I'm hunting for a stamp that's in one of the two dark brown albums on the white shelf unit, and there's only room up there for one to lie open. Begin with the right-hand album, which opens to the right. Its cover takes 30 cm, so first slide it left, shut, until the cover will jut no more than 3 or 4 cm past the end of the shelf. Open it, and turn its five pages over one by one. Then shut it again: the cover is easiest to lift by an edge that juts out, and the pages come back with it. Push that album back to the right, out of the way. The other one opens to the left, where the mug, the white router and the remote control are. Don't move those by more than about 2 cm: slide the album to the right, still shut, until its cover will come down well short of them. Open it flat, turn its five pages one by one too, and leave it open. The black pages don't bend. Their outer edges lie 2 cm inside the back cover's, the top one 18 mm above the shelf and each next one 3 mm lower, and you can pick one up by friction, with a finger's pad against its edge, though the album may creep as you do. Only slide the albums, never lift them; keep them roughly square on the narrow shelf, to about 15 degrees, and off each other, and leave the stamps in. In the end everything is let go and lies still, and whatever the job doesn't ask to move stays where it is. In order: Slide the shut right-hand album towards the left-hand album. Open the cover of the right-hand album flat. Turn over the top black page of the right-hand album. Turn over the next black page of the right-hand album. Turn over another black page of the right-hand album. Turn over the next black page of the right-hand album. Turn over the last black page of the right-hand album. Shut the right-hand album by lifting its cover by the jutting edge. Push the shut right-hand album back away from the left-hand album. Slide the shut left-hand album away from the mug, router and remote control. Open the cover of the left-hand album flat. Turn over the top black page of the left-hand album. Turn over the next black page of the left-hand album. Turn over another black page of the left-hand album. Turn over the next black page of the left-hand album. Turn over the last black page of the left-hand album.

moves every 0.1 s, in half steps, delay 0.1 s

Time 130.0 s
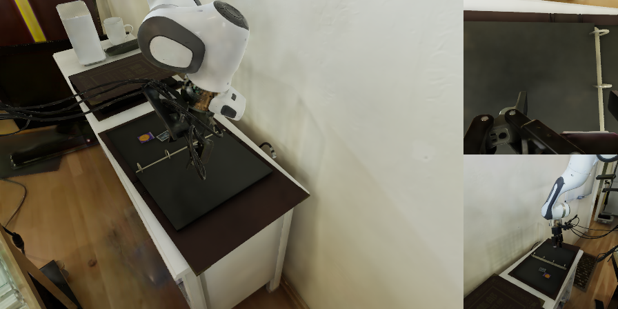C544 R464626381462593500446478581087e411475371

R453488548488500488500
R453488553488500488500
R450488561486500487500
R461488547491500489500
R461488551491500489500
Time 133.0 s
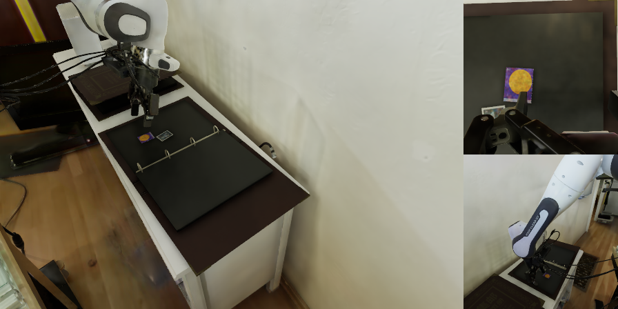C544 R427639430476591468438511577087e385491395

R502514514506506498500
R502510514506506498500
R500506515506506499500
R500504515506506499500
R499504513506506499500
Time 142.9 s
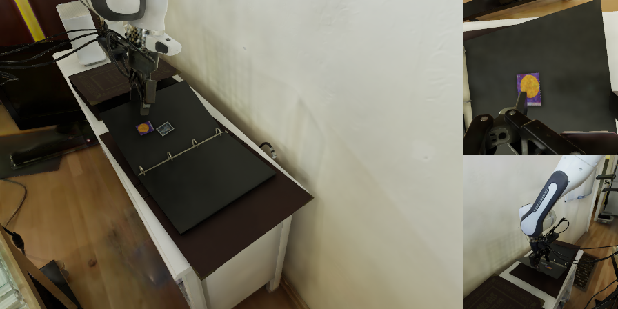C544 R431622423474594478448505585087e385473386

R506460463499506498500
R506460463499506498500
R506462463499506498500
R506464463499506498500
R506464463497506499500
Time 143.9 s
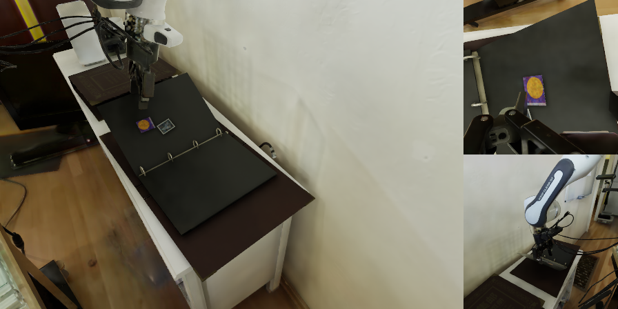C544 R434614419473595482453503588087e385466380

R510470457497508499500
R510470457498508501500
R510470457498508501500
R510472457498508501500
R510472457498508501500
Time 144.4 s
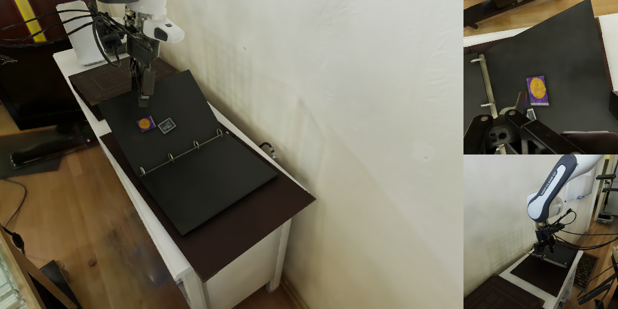C544 R436610416473595485457502590087e385463377

R510472457498508501500
R507478460498506501500
R506480458498508501500
R508482457498508501500
R509482455498508501500
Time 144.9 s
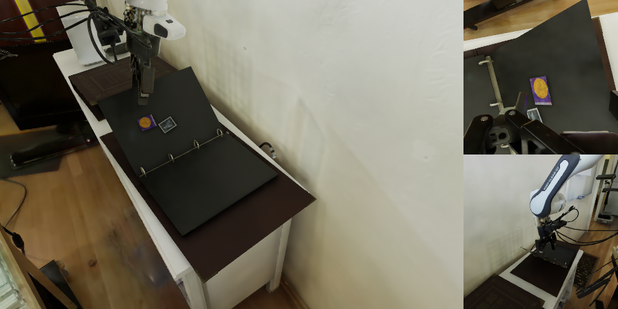C544 R437606414473595487460501592087e385460374

R511482454498510501500
R512482451498510501500
R512482451498510501500
R513484449498510501500
R513484449498510501500
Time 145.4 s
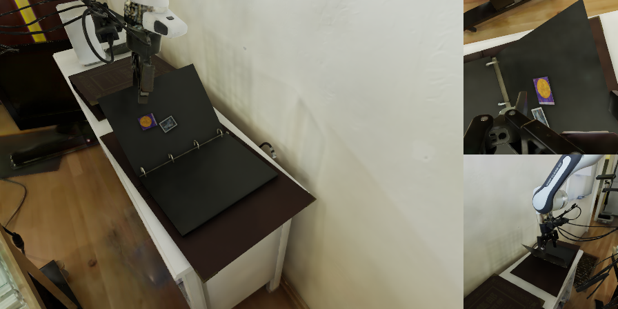C544 R439603411472595490463500593087e385458372

R513486449498510501500
R511482459498508501500
R502480475
R497478488
R492480492
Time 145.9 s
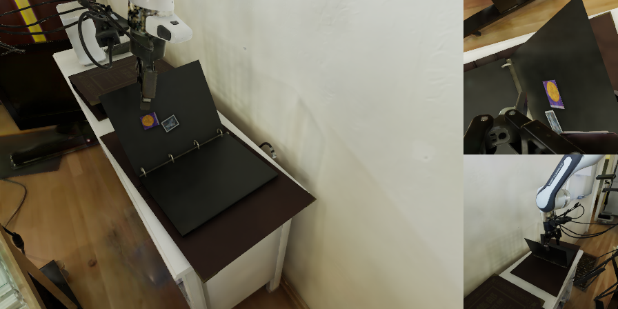C544 R442603404472595490469501595087e386457370

R491482495
R491482493
R491482493e501482476
R493482494
R494486496
R497492497
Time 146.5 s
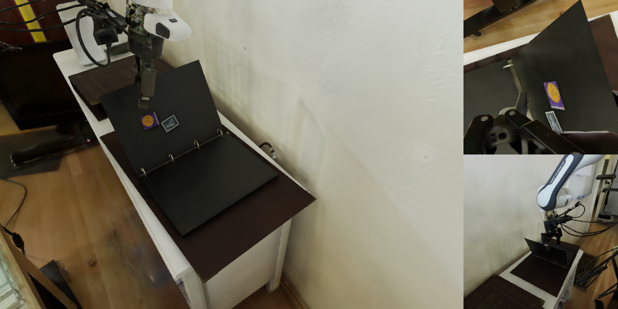C544 R442601404471595490468500595087e386456368

R497498499
hold
R500504500
R503504501
R503504501
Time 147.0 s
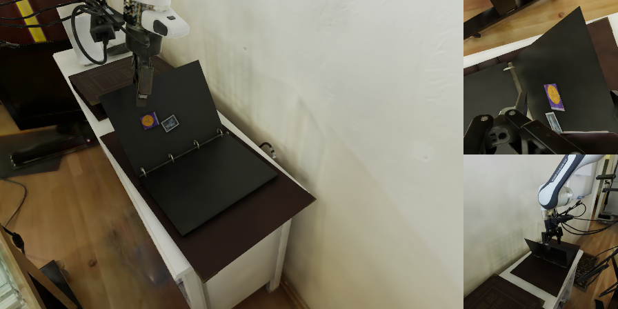C544 R441600404471595491468500595087e386455366

R504504500
R504504500
R504504500
R503504501
R503504501
R503504501
R503504501
R503504501
R503502501
R503502503
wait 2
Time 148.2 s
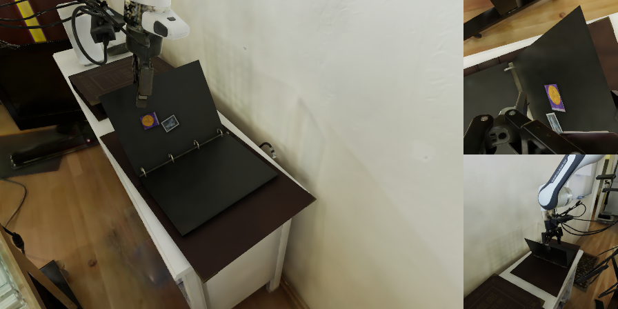C544 R441601403471595490469500595087e386455367

hold
hold
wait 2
R519494479512498502500
R539488459521496504500
R551484446527494506500
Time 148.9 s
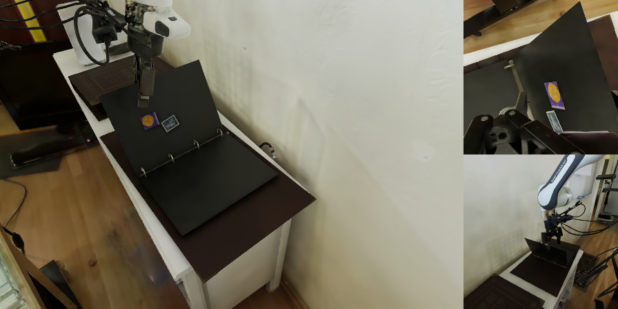C544 R443601403472595491468500595087e387455366

R557484434534494509500
R557482434537494510500
R545482444537494510500
R543484447537492510500
R540486452540490511500
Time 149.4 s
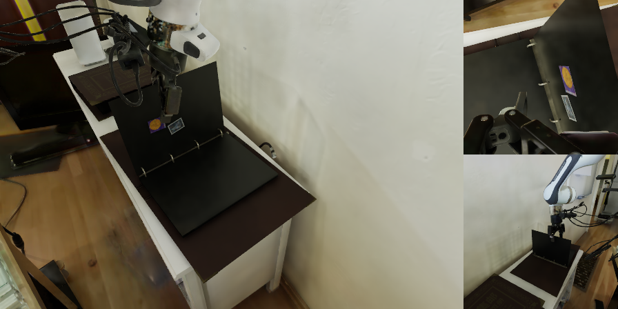C544 R457600389469595505464483592087e395455361

R540488461540490511500
R549498462537490510500
R556510463533488510500
R558520467528488510500
R556542474520488507500
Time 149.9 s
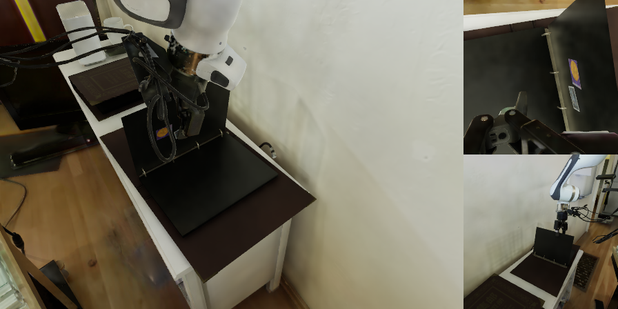C544 R467600378465591521460465585087e405457355

R555560481515488504500
R553572486511486504500
R536556498509488505500
R528562499506490504500
R522568499505492502500
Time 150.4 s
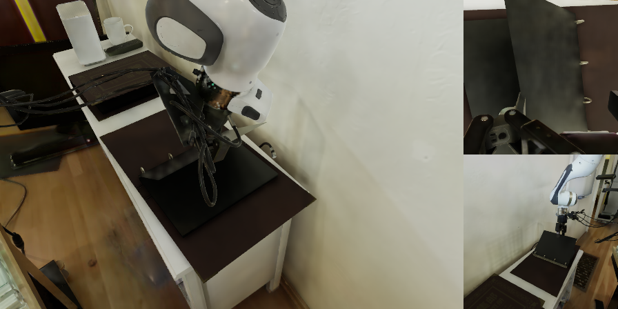C544 R476610371462590523455461580087e416468357

R520578496503492503500
R516562497503494503500
R512570503504496500500e537554504
R507578512504496500500e535556505
R506562515506498499500
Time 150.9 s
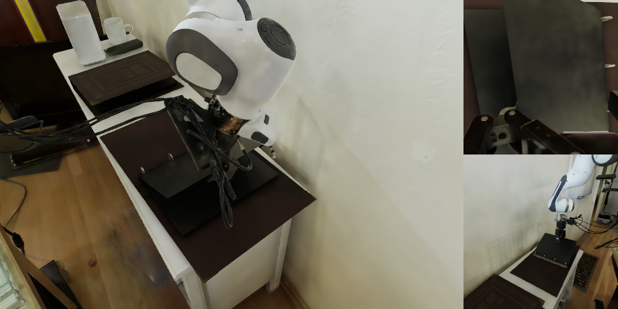C544 R478623369459589520453461579087e422477359

R502560519
R493560529506500499500
R498544520506500499500
R508530508507498501500
R527514482509498501500
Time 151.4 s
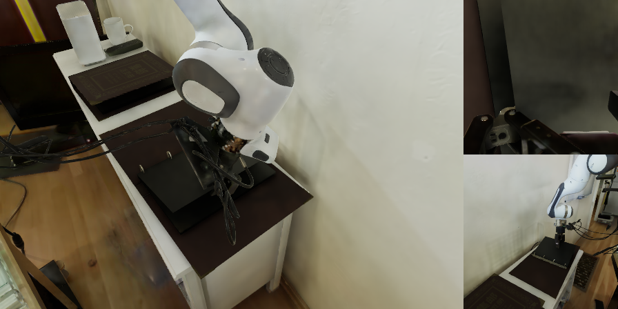C544 R479633368460590518452462579087e426485359

R546504461509500501500
R544498460509500501500
R536478463508500503500
R526462469506498504500
R508424492504496505500
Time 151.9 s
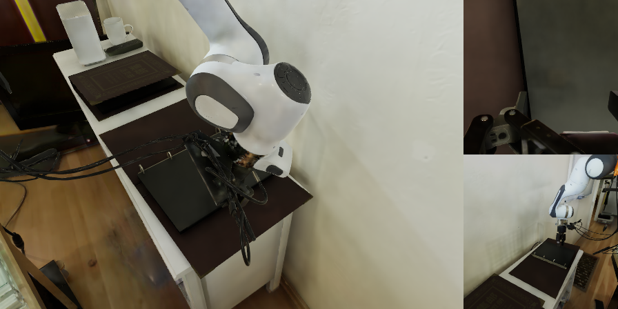C544 R486635361461590521453462579087e430488356

R489392511503496503500
R498408494511496504489
R508434468516498506489
R518466436521498508492
R516486435521498508500
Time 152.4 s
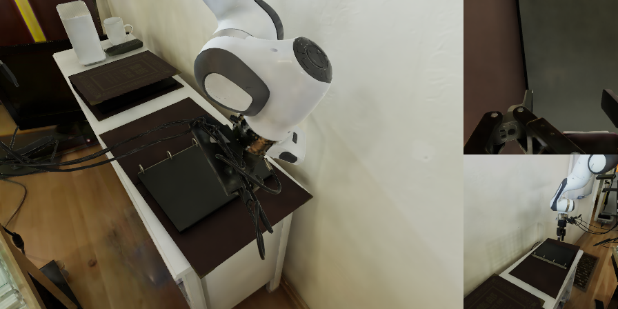C544 R490624359461589524452458577076e429484353

R525502431525496509488
R534514438529496507488
R541522439532494508491
R534520462527496506500
R532526467527496506495e537566434
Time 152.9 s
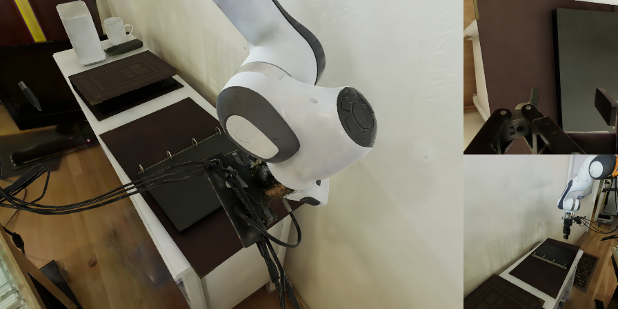C544 R495625343457584534454447571064e436489341

R528528475526496504495
R525526478524496505500
R521520482519496505500
R514520487517494504500
R511518495514494503500
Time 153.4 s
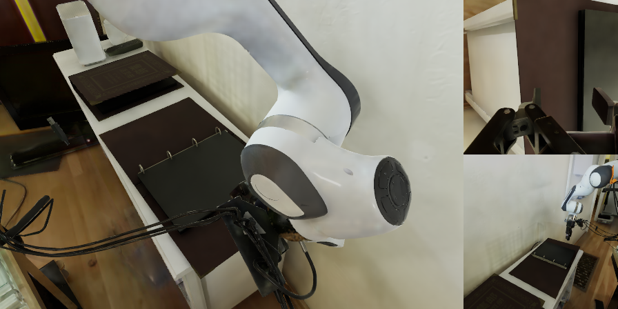C544 R499630336455578543455439565059e441499331

R508518499512494502500
R506514499512496502500
R504512500512496502500
R504510500512496502500
R504508498512498502500
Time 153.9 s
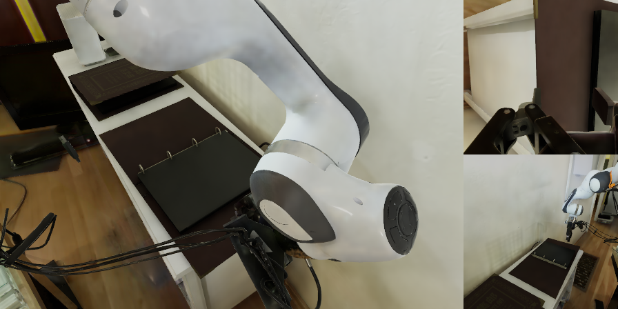C544 R501635333454577545455437563059e443506327

R502508499512498502500
R502502504512498502500
R501498506510498502500
R500494511510498502500
R501490513509498501500
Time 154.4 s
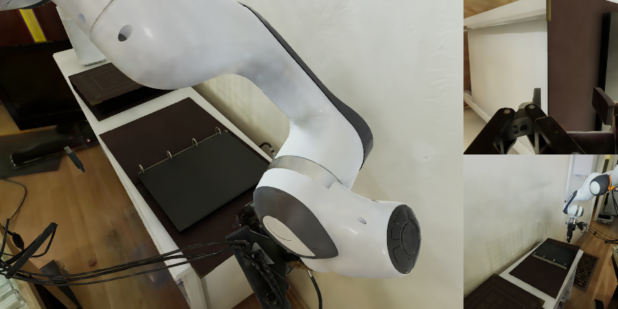C544 R501637332454576546455435562059e444509325

R501490513509498501500
R498490512509498501500
R499492509507498501500
R501496506
hold
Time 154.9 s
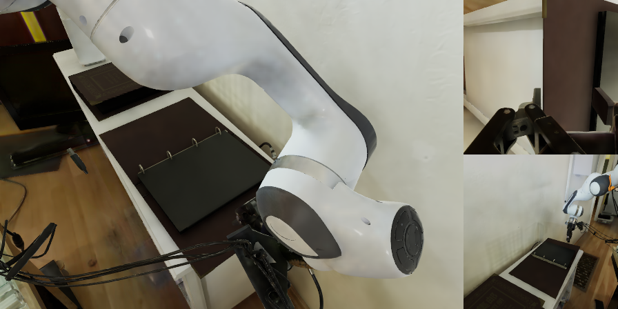C544 R501636333453574548455433559059e444510325

hold
hold
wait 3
R497520499
R494542496
R495550498
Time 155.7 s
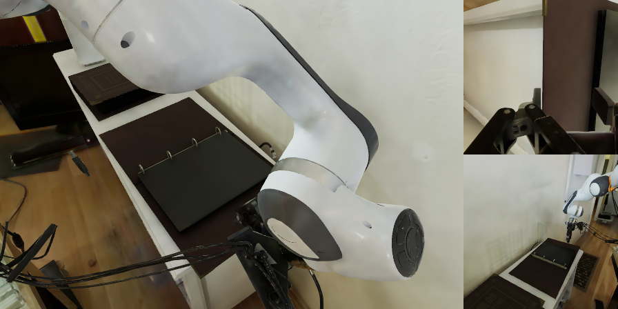C544 R501637333453574549455432558059e444511325

R497550499
R489536515
R481522532
R486486532498502494500
R486458523496502495500
